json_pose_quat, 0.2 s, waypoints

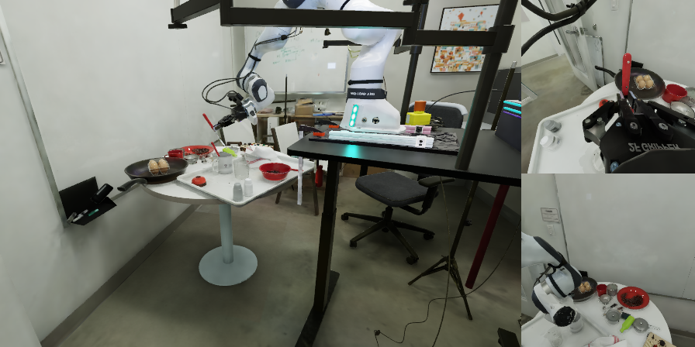R 648 73 255, 48 76 -44, 83 -55 -5, 12. Camera -173 1008 473, 49 -80 -35, -86 -52 -1
{"arm": {"position": [0.648, 0.073, 0.255], "rotation": [0.268, -0.756, -0.388, -0.454], "gripper": 0.012}}

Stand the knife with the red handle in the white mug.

{"arm": {"position": [0.649, 0.029, 0.235], "rotation": [0.330, -0.668, -0.424, -0.515], "gripper": 0.000}}
